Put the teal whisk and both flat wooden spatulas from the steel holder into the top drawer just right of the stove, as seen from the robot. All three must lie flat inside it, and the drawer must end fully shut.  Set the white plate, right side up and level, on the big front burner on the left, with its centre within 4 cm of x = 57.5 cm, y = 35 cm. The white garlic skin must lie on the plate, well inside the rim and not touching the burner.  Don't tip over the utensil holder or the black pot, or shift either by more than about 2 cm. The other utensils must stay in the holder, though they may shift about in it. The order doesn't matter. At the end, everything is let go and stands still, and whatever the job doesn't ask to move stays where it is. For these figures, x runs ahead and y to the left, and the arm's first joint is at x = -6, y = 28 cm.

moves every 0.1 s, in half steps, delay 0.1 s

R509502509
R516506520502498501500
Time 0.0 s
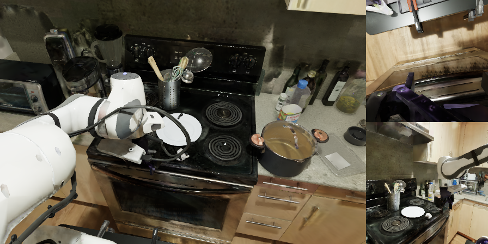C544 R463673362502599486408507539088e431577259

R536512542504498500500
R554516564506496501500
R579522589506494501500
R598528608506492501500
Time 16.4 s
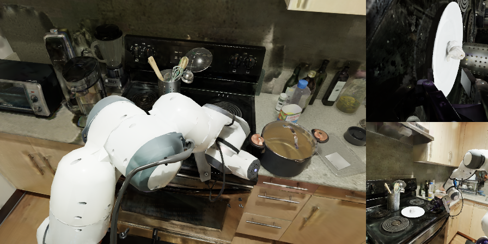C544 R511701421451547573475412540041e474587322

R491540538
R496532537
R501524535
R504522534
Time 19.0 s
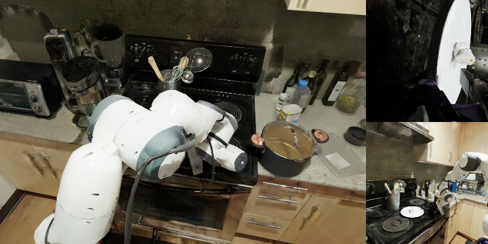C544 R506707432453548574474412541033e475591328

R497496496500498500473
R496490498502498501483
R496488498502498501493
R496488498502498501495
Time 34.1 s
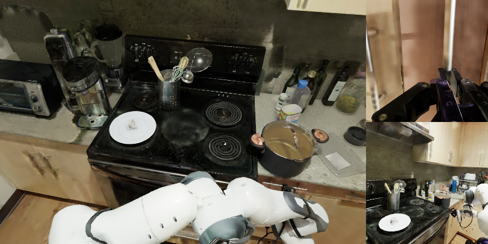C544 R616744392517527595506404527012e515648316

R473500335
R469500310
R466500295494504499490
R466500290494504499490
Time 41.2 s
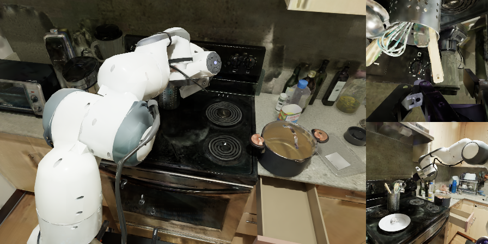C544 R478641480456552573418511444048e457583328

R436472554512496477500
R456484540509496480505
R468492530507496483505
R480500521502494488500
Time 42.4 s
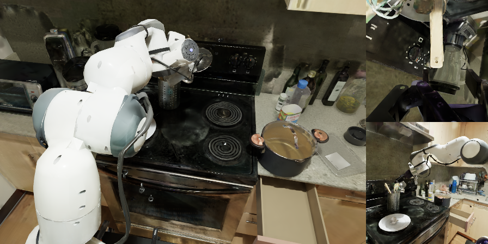C544 R469637488461552576421523444053e454583330

hold
hold
hold
hold
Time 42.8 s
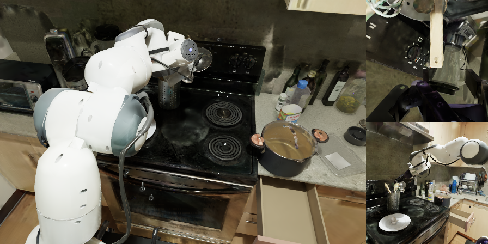C544 R469637488461552576421524444053e454584331

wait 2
R499508506500498500500
R497514514
R492530536500492500500
R486544554500488500500
R480556571499488502500
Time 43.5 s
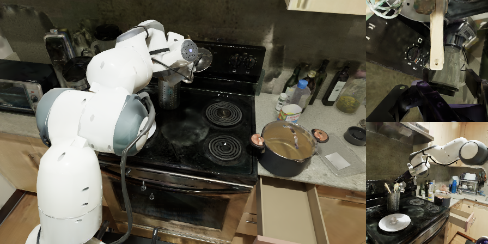C544 R469639490461552576422525443053e455585333

R474562581501486503500
R471554578501490503500
R471544571501492503500
R473530558501494503500
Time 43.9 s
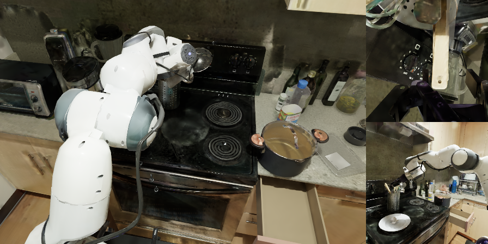C544 R465649501457553573425524439053e457593343

R478518549
R483512539
R487508532
R492504523
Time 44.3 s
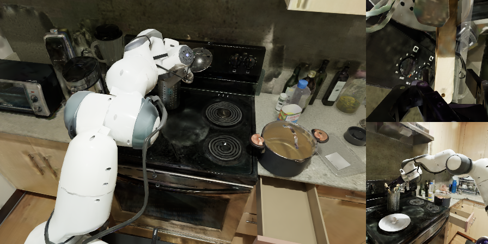C544 R462652506456552573427525437053e457598348

R494502515
R497500510
R497500505
R497498505498504504460
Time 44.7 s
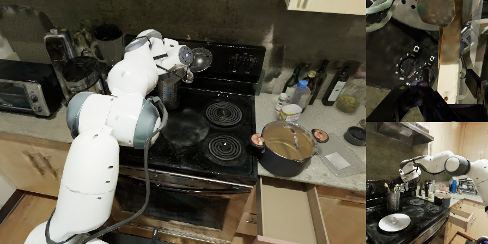C544 R461653508455552573427526437053e458600349

R498500504498502504460
R498500504498502504460
R498500504497502501462
R499500502499500502473
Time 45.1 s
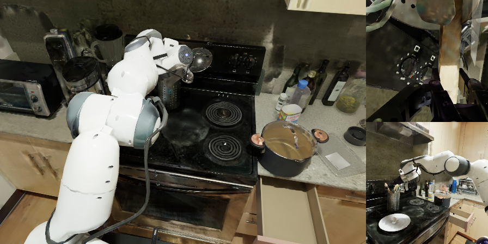C544 R461652508456552573426524438023e457600349

R497500501500500500483
R498500499500500500483
R493488501500500500484
R487476502
R477452505
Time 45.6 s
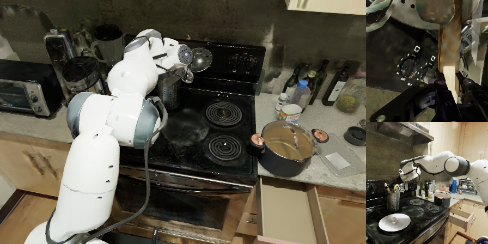C544 R461652508456552573425524438017e457600350

R467432510
R456406510
R448386508
R443374505
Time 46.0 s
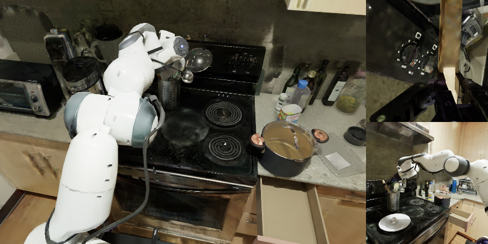C544 R457643511456552574425524439017e455600350

R440368502500498500490
R442368498
R445372497500496500490
R449380497
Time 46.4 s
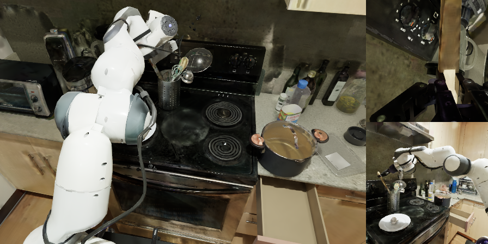C544 R447624514457550575424525440017e451599350

R454386497
R462402498498496499490
R468418501
R480444503
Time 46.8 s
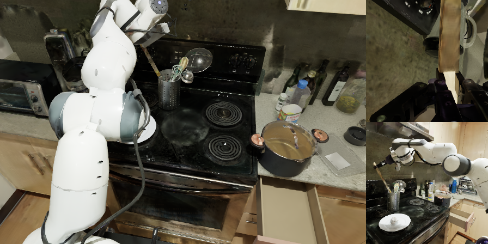C544 R438604514456549575425526439017e448599351

R486466504
R495486504
R499496502
hold
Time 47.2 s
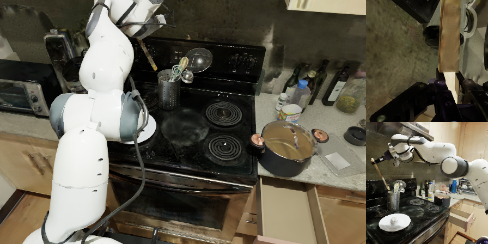C544 R436600515456549575425526440017e447601353

R502502496
R503500495
R501500494
R501500494
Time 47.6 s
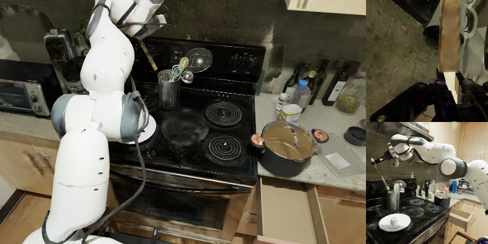C544 R437600515456549575425526439017e447603354

R500500496
hold
hold
hold
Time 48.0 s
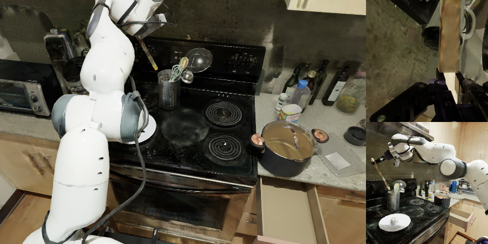C544 R437600515455550574426526438017e447603354

hold
R507494492499504497490
R513490484496508495490
R528476465488516489490
R541462445481522485490
R558448415470532479490
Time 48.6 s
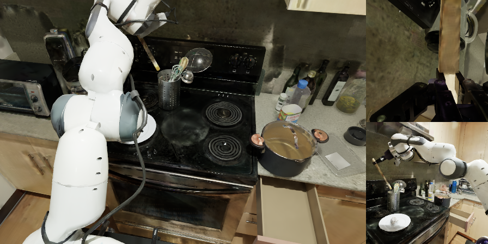C544 R440598513462555575423527442017e446601352

R573442392465540476490
R587446374461550476490
R595456363461554476490
R603474356461560479490
